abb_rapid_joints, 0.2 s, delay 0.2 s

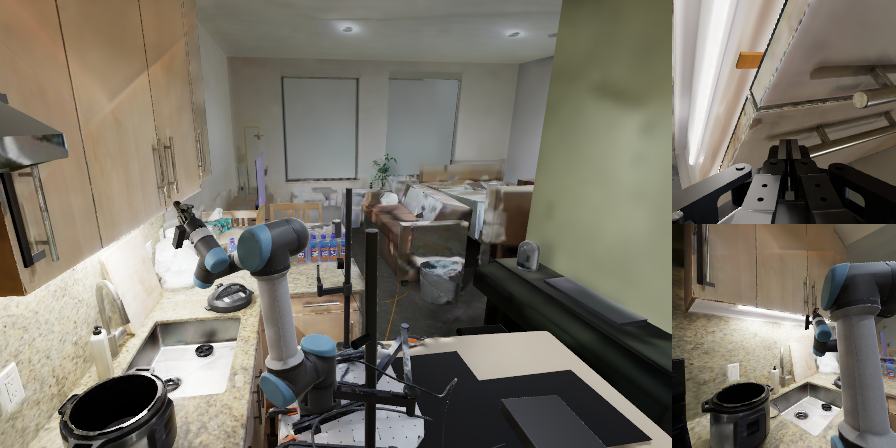R joints -227 -81 109 -241 -92 269, 475 -330 749, 55 -64 54, -35 41 84, 1. Camera 91 998 1042, -14 -95 -28, -99 15 0
MoveAbsJ [-227.5,-81.1,109.0,-240.8,-91.5,268.7], vmax, fine, tool0;
g_MoveTo 1.3;

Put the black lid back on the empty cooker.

MoveAbsJ [-226.8,-79.6,106.6,-238.6,-89.9,269.7], vmax, fine, tool0;
g_MoveTo 0.0;
